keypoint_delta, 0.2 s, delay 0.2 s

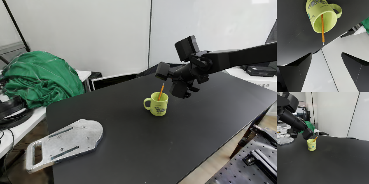R 149 292 537, -19 63 75, -93 -36 7, 66. Camera 493, 0 55 84, 100 -1 0

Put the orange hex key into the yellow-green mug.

R502479492519507498483493502
